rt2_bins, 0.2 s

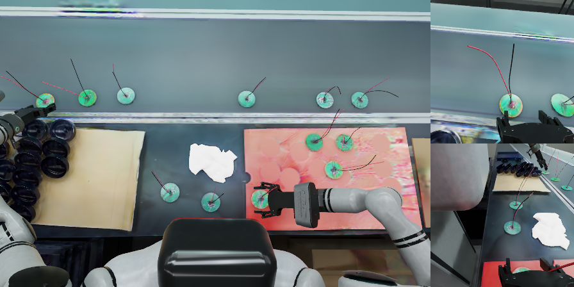R 153 -155 68, 0 69 -72, 100 0 0, 64. L 430 529 51, 61 2 -79, 10 -99 5, 64. Camera 149 0 863, 21 -3 -98, 1 -100 3

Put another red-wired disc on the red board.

0 128 128 128 128 128 128 0 129 138 121 134 133 133 0
